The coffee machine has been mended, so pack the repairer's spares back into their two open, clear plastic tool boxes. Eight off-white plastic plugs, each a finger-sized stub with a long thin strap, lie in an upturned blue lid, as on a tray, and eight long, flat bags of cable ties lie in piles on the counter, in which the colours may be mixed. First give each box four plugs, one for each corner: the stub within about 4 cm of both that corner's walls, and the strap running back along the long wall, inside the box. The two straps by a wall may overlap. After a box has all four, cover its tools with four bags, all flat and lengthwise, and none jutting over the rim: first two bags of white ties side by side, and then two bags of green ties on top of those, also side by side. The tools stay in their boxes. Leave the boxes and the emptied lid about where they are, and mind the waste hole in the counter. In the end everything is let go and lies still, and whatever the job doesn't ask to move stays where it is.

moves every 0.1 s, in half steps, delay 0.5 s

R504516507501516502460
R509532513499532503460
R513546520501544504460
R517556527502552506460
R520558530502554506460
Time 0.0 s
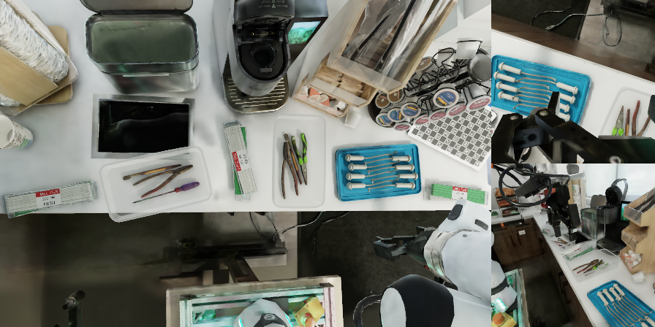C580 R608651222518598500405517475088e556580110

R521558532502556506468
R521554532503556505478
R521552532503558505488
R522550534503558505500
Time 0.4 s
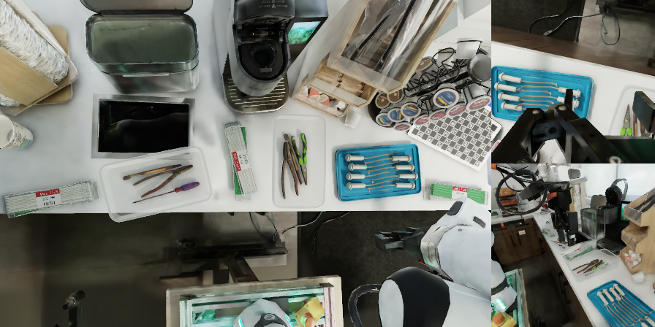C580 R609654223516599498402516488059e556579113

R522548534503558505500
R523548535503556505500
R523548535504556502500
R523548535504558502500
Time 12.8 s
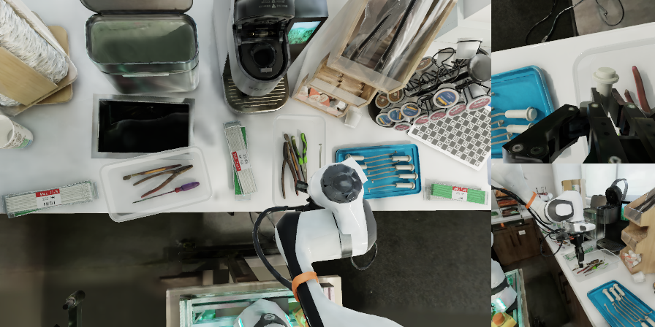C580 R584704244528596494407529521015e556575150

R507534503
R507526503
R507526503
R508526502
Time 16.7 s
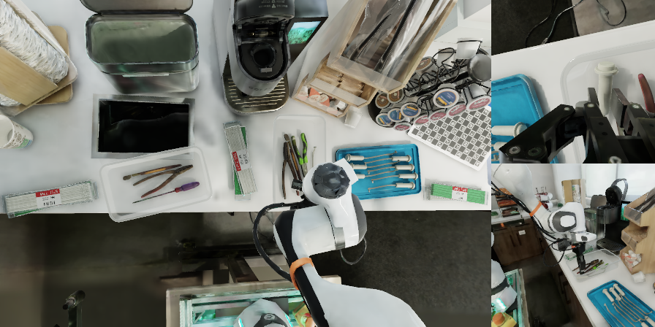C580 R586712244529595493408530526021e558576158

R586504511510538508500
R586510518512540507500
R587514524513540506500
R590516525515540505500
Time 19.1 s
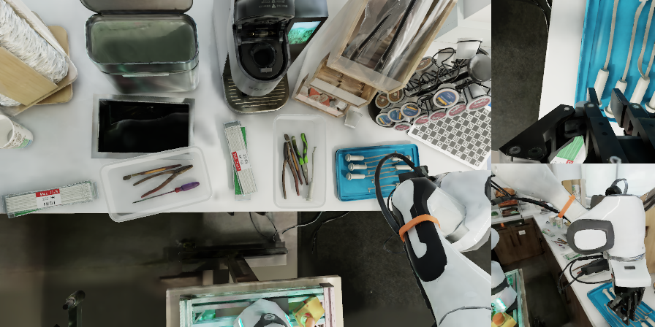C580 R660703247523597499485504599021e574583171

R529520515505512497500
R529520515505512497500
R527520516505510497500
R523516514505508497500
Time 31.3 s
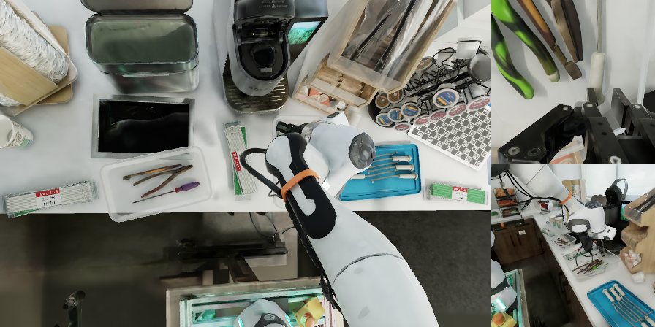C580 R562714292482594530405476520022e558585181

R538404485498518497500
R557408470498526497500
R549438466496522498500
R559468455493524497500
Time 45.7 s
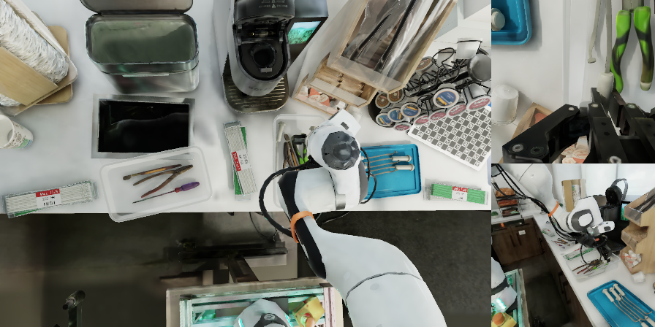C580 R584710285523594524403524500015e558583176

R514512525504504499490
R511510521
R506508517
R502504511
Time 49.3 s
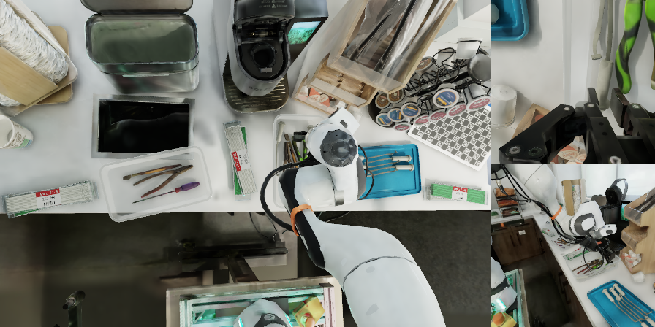C580 R586714288523594525403524501021e558584179

R526444478495544510500
R531466475495548510500
R539484472495550510500
R546494472496552512500
R549500473496552512500
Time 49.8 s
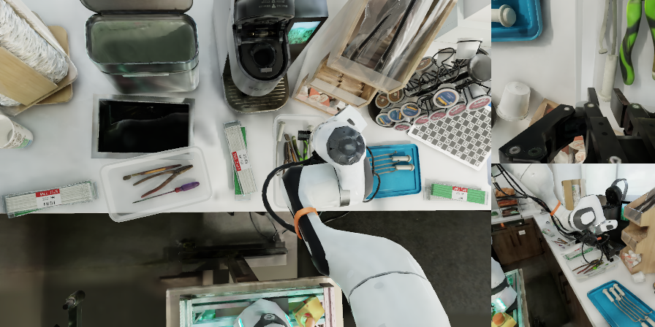C580 R588706287525594523403524507021e558582176

R552500473496552512500
R550502474499552513500
R547502474499552513500
R547502474499552513500
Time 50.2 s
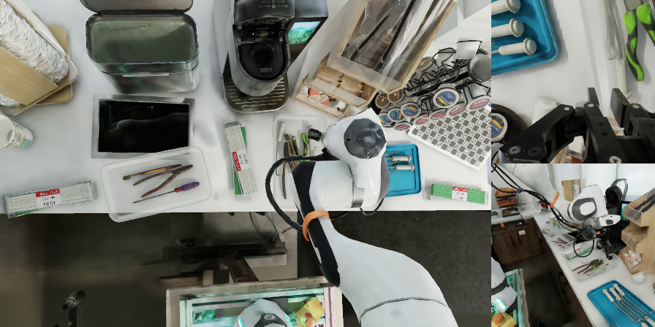C580 R593699280525596513407520531021e558580170

R547502474499552513500
R547502474502552513500
R549502476502552513500
R547504474503552512500
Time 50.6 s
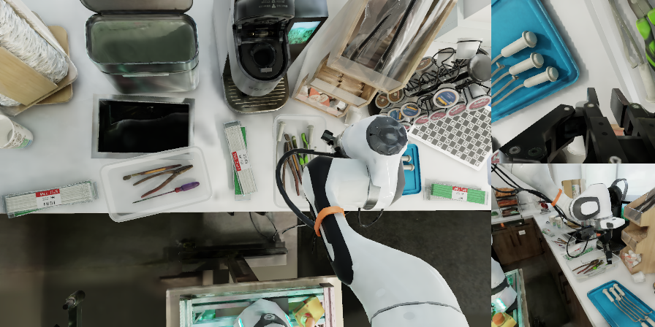C580 R600699274522597505417516554021e560580170

R547504474503552512500
R547508474503552512500
R547510474504552514500
R546514475504552514500
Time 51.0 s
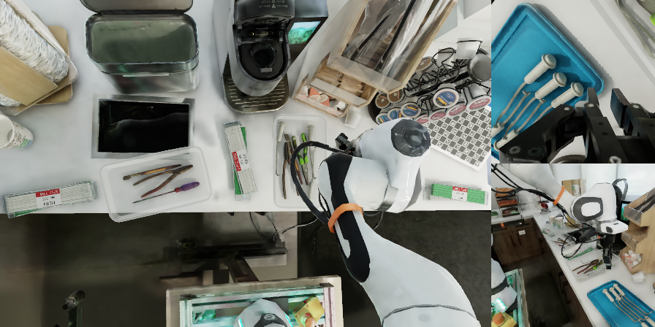C580 R606700269518598500430513571021e561580170

R546518475506552513500
R533518485504536509500
R528524489503534508500
R525528491504532507500
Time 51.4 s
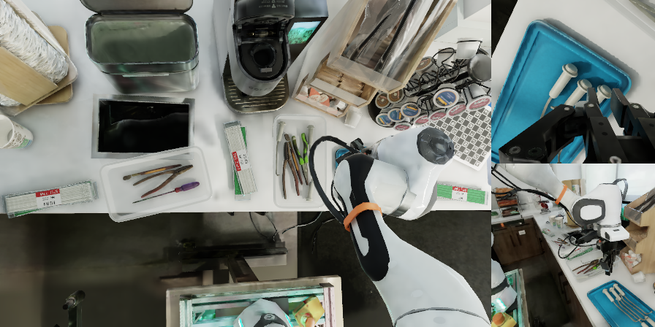C580 R614701263511599497453508588021e563580169

R525530491504532507500
R524526496503524505500
R523526502505522504500
R520526506507520503500
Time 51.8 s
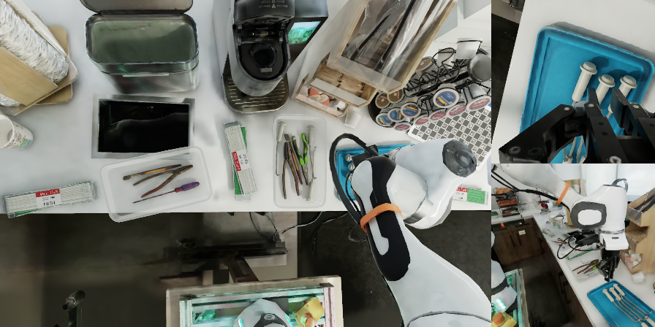C580 R619701259506600497470505595021e565580168

R520528506507520503500
R522530505506520501500
R525530505506520501500
R525528505506520501500
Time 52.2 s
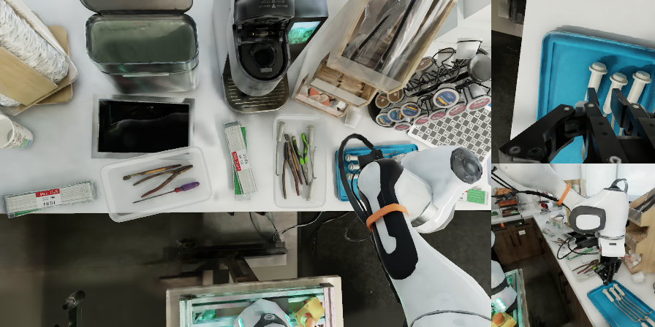C580 R621703256503600497482504598021e566580169

R522524507506516501500
R519520511504510499500
R516516513506508498500
R514514515506506498500
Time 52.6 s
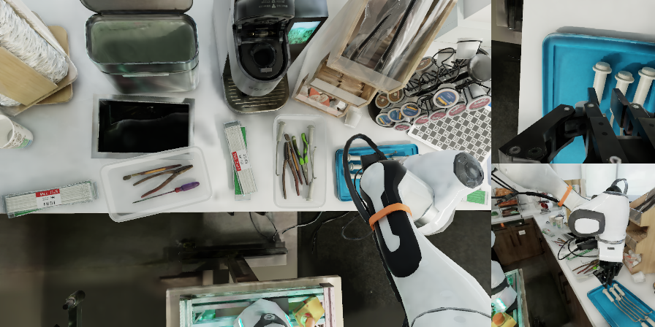C580 R622706254501600497491503600021e566581169

R513514513504506499500
R513514513504504499500
R514512510
R512510507
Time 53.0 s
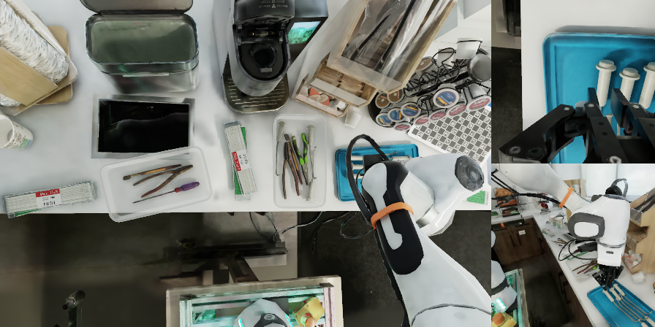C580 R623707254500600498495502600021e567581170

R508504505
R505500504
R503496505
R502496503
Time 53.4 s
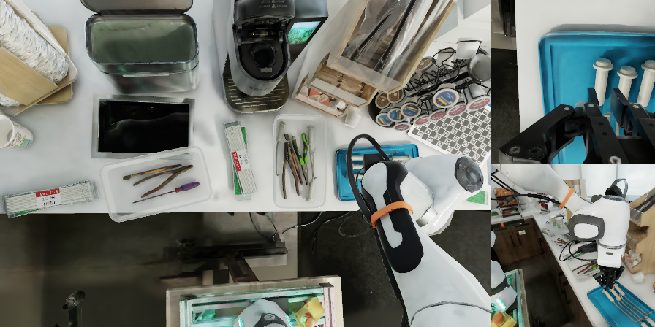C580 R624708255500600499497501600021e567581170

R501496502
hold
hold
hold
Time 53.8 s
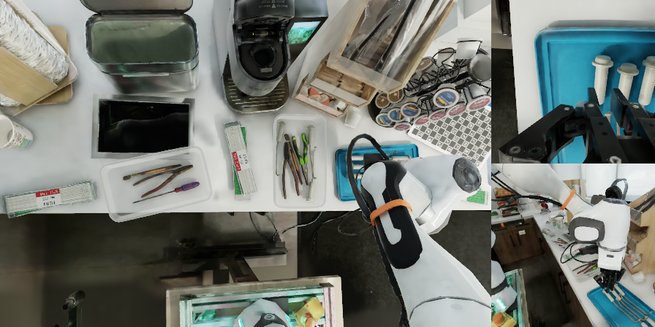C580 R625709255500600500498500600021e567582172

hold
R496518498
R493530497
R493540497
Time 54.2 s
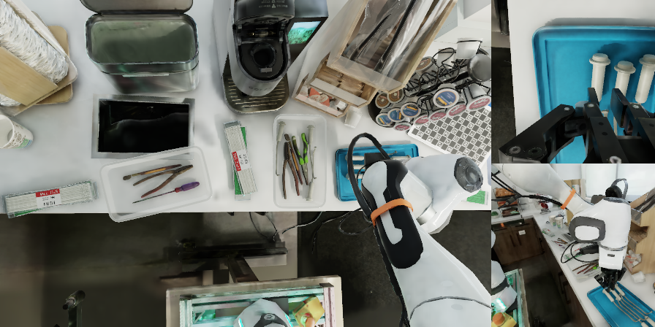C580 R625709256500600501497499600021e567582172

R494532499
R497530502
R495524503
R495522503
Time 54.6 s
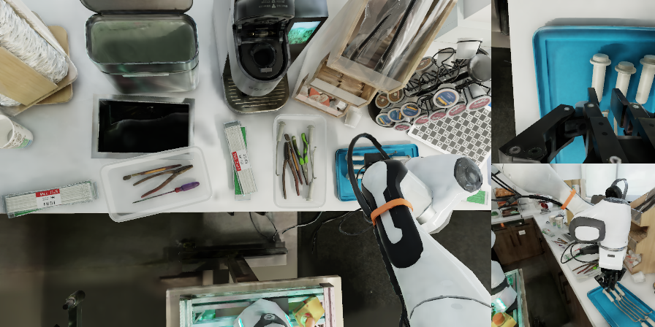C580 R625709256500600500497500600021e567582172

R495522503
R492522503
R492522503
R492522503
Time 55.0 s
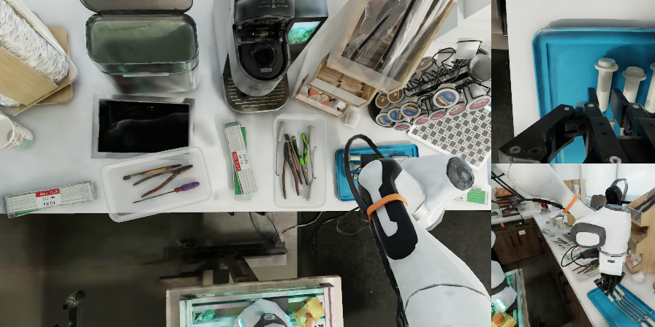C580 R625714255499600499497501600021e568583175

R492516503
R493512500
R493508500
R493504500
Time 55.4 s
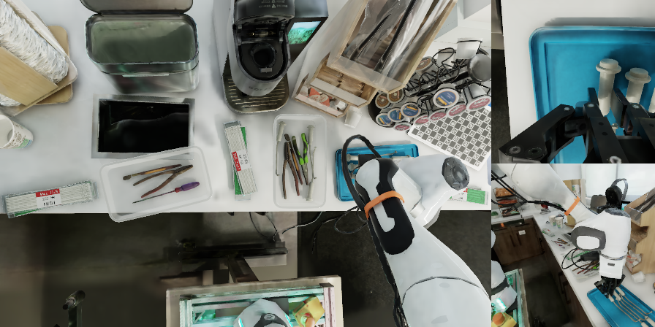C580 R625717255499600499497501600021e568584177

R493502500
R494500499
R496498498502502499479
R496496498500502500479
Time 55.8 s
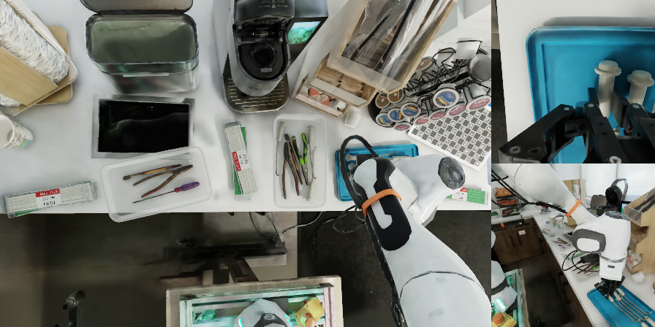C580 R625719255500600499497501600021e568585178

R496494498500502500483
R496494498500502500486
R496494498500502500486
R498494497500502500486
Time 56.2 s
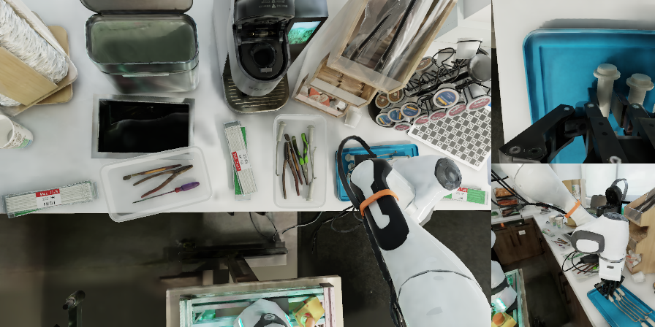C580 R625720255500600500497500600019e568585178

R499496498
hold
hold
hold
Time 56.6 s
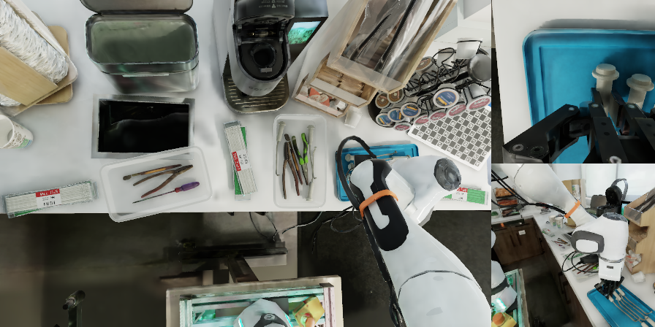C580 R624720255500600500497500600015e568585178

hold
R500484488
R499468479
R485428477
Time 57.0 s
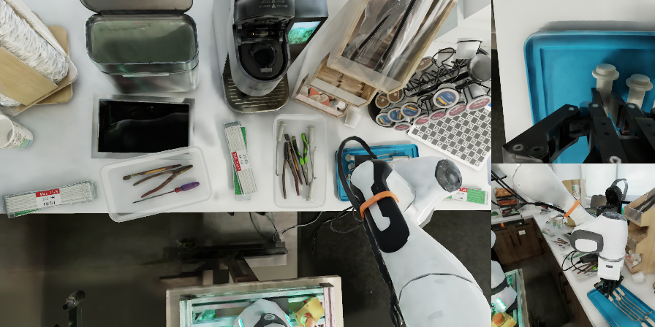C580 R624719255500600500498500600015e568585177

R471394474496500501490
R445382474
R423384476494500502490
R405416476
R398444476494500502490
R426474479
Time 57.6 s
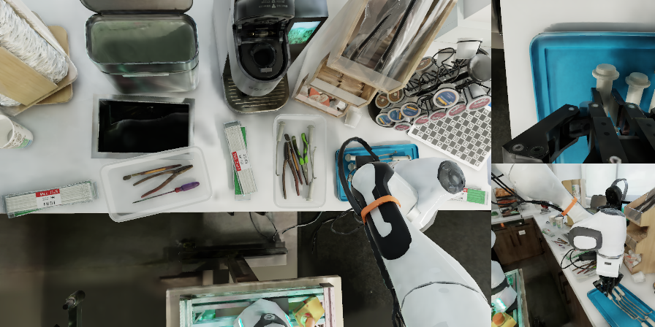C580 R624715254501600500498500600015e567583173

R428492480
R425498480493500500490
R413502480493500500490
R403500482493498500490
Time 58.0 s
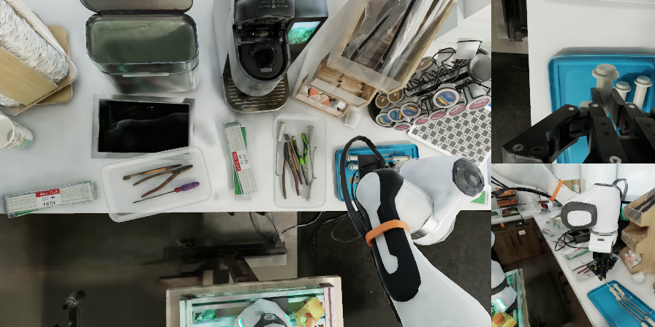C580 R614699252500600499498501600015e564577161

R403498482493498500490
R401496481493498500490
R404496481
R406496480
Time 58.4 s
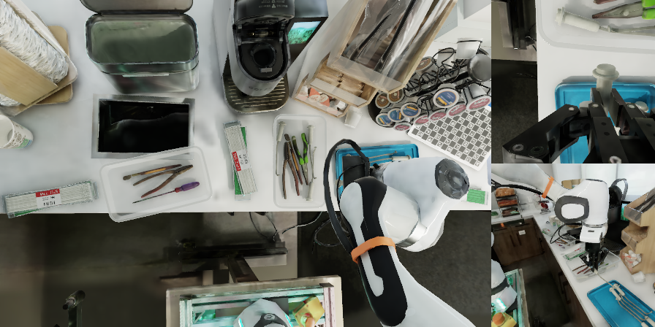C580 R602697250500600497499503600015e562576154

R406496480494500499490
R406496480493500500490
R404496481493500500490
R404496481493500500490
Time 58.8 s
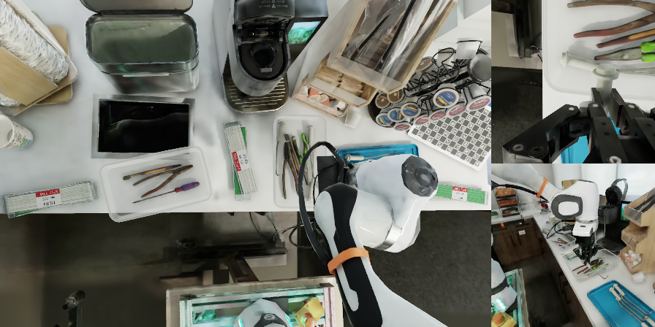C580 R585697249500600495498505600015e559575150

R404496481494500502490
R403498482494500502490
R401498483494500502490
R398498483493502504490
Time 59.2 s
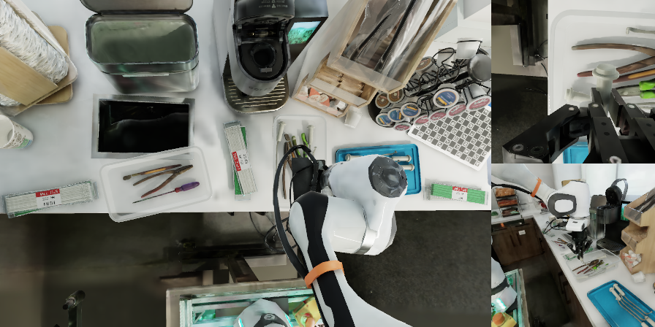C580 R573697247500600493498507600015e558574147

R396498484493502504490
R396496484493502504490
R396496484493502504490
R396496484492502503490
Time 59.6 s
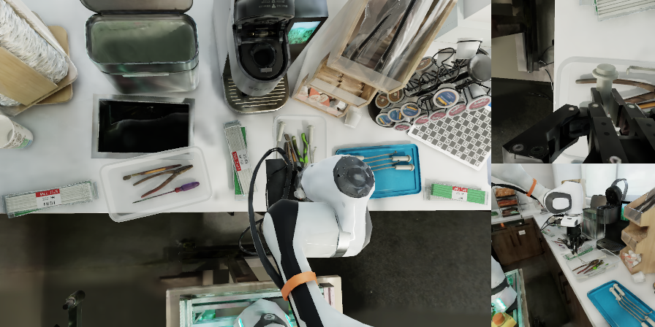C580 R559697245502600491498509600015e556574145

R398496486492502503490
R397496488492500503490
R396496491491500504490
R395496492491500504490
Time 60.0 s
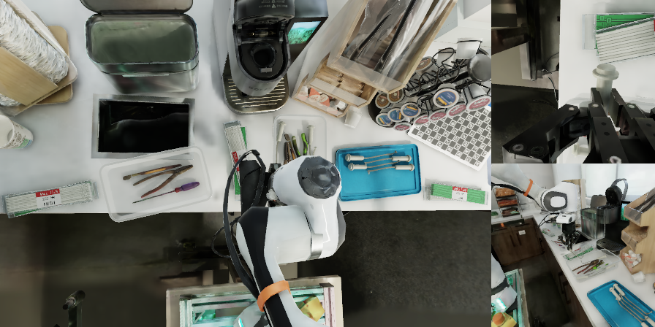C580 R545697243502599490498510599015e554574145

R394498495491502504490
R391502497491502504490
R391504497489502505490
R389504498488502503490
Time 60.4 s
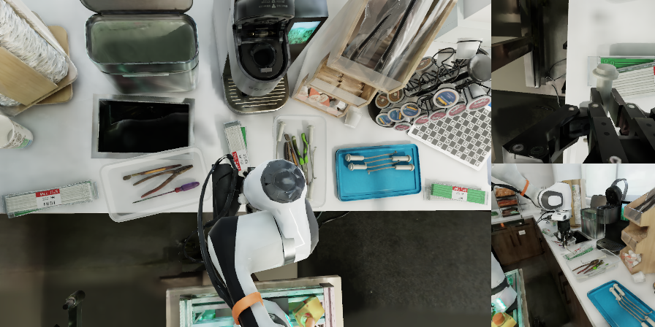C580 R531697240502599489498511599015e552574145

R389504498488502503490
R387504499488500503490
R387504499488500503490
R387504499488500503490
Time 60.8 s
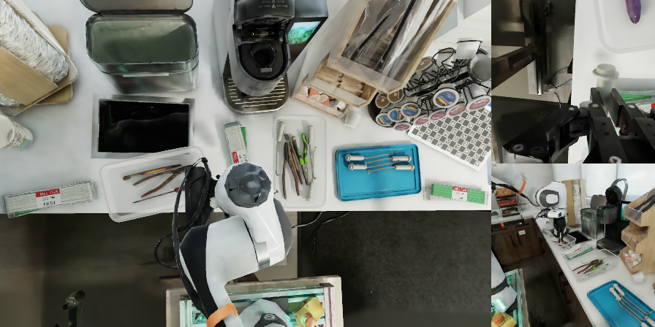C580 R517696238502599488498512599015e550574146

R386506498488502503490
R386506498488502503490
R385506496488502503490
R385506496488502503490
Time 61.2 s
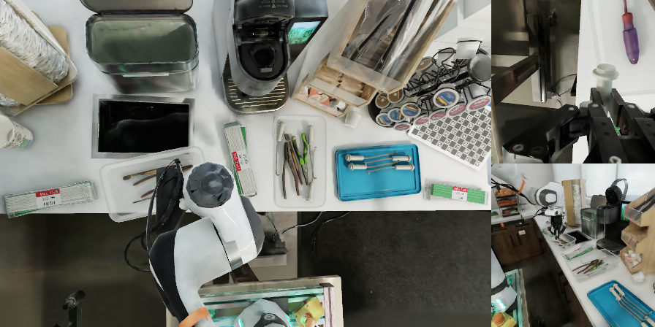C580 R501696236502599486498514599015e547575150

R385506496487500502490
R384506494487500502490
R390506496487500502490
R401506498487502502490
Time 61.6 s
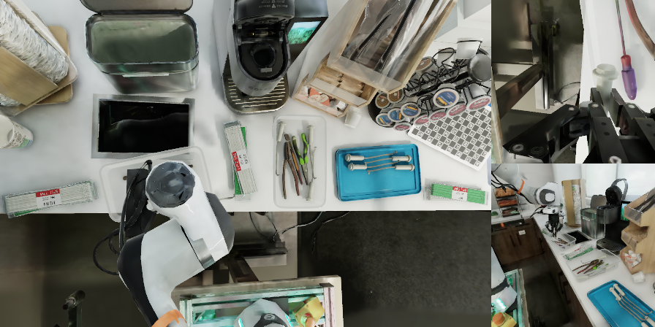C580 R488696235502599484498516599015e544576155

R415508501488502503490
R440508503489502502490
R447508503489500502490
R452506500491500501490
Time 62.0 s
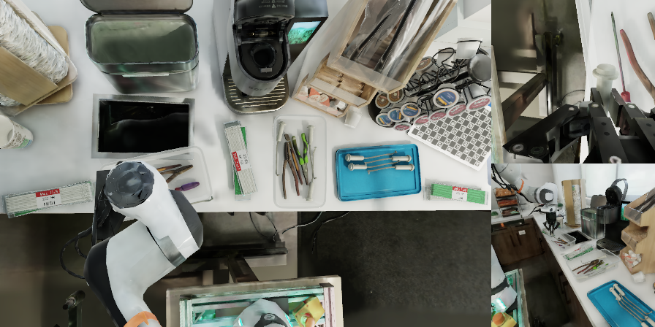C580 R472695233501598482498518598015e540578161

R451504498491500501490
R453504497491500501490
R457506497491500501490
R461506499491500501490
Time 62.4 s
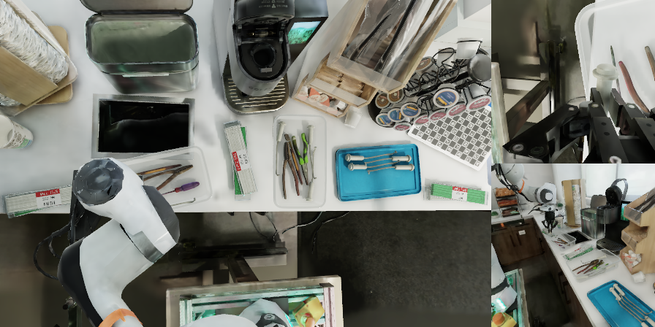C580 R464696233501598481499520598014e537580165

R461506499491500501490
R461506499493500500490
R467506500493500500490
R474506500493500500490
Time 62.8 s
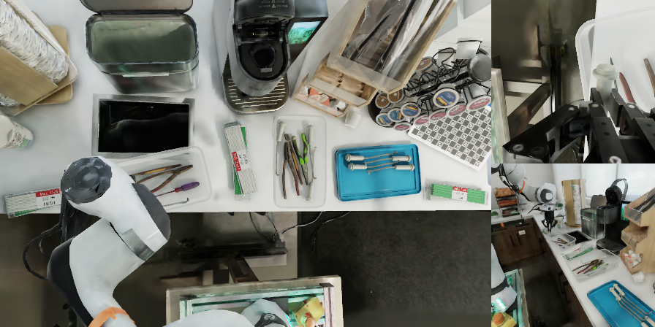C580 R460695233500598480499520598014e536581166

R479506501492500498490
R484506501493500500490
R484508501493500500490
R484508501493500500490
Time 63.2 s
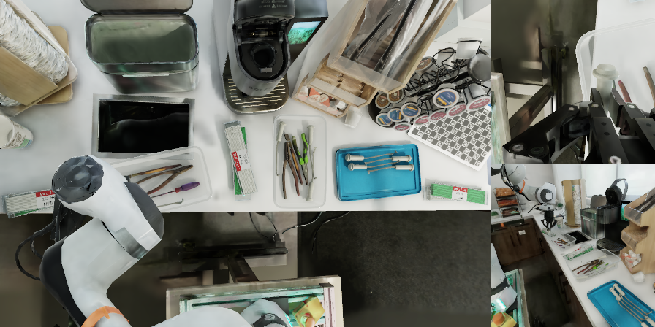C580 R457695232500598479499521598014e534581168

R484506501494500499490
R487506502
R492502503
hold
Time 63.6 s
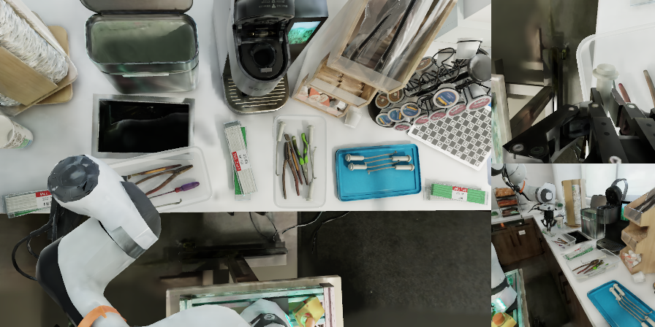C580 R456695232500598479499521598014e534582169

hold
R504496499
R503498498
R502498496
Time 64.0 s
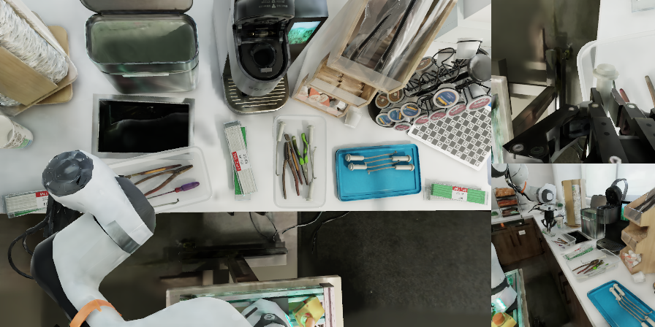C580 R454696232501597477499523597014e533583171

R502498496
R503498498
R503498498
R505498497
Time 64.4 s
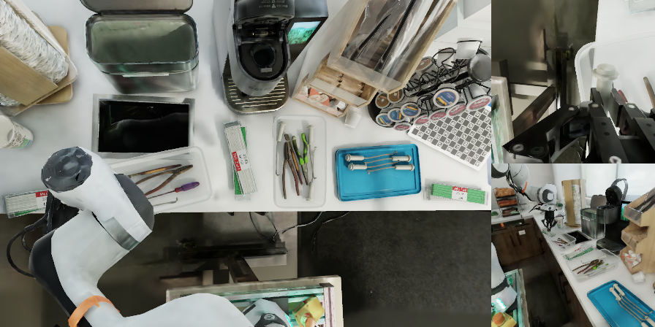C580 R454696233501597476499524597014e532583171

R503498498
R503498498
R505498497
R505500497
R505500497
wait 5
R497528502
R494552502
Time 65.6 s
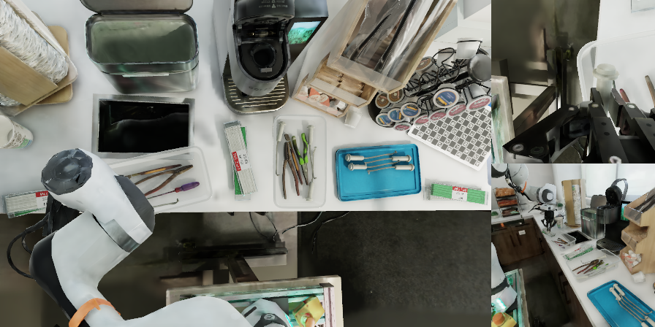C580 R454696232501597476499524597014e532583171

R492552503
R489562505
R487562509
R485560510
R488546510
R488540510
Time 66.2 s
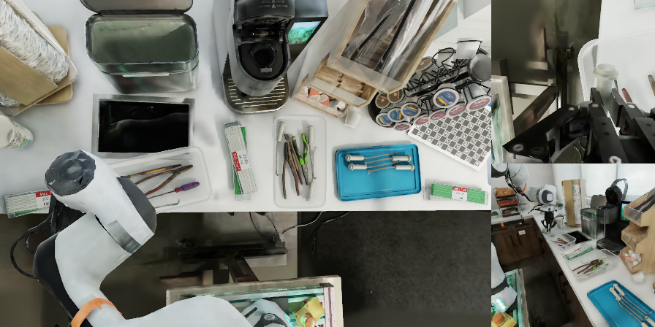C580 R455700231501597476500524597014e532583171

R489536512
R490534511
R490534511
R492534510
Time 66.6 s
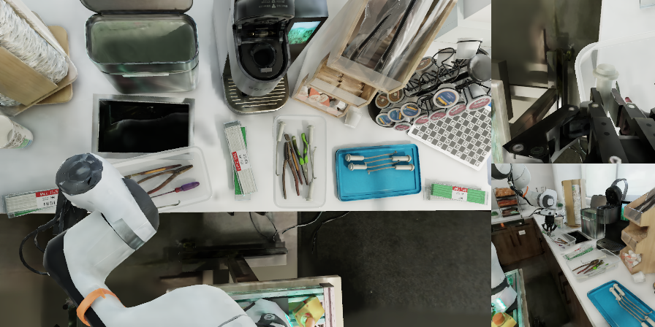C580 R454706231501597475500525597014e531585173

R492536510
R494536509
R494532509
R494526509
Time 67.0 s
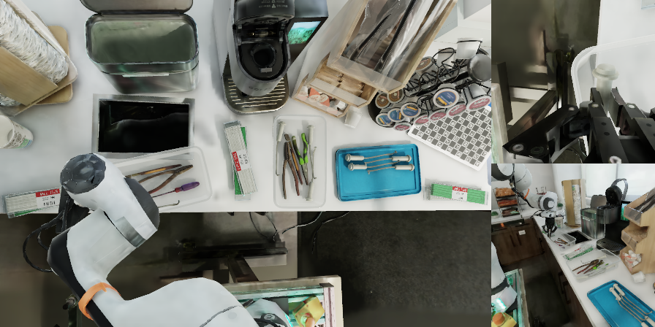C580 R454709231500597475500525597014e530586175

R494520509
R494518509
R494516509
R494516509
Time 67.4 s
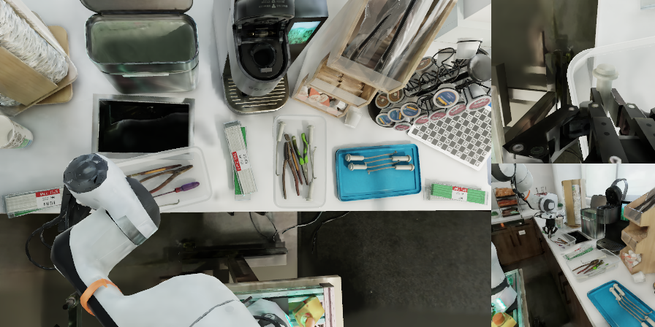C580 R454712231500597475500525597014e529587176

R494514509
R495510508
R494504506
R496498505
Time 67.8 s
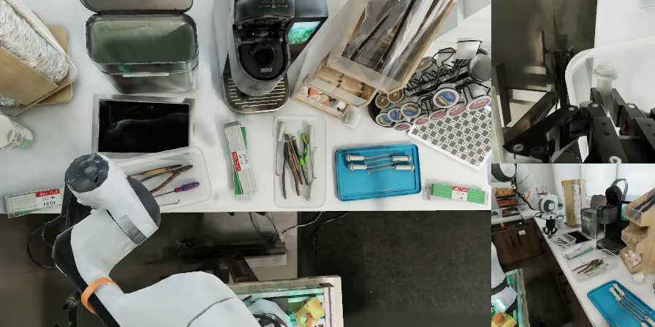C580 R454713231500597475500525597014e529587177

R496496505
R498496504
hold
hold
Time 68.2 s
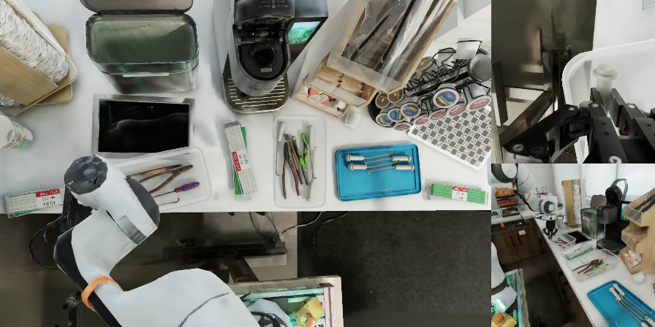C580 R454715232501597476499524597014e528588178

hold
hold
hold
hold
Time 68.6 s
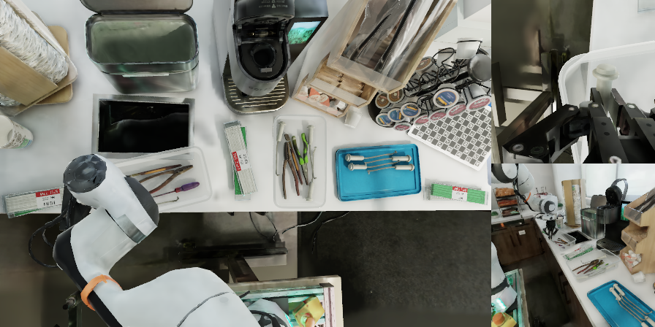C580 R453715232500597477499523597014e528588178

hold
R501498497500500500514
R501498497500500500507
R501498497500500500507
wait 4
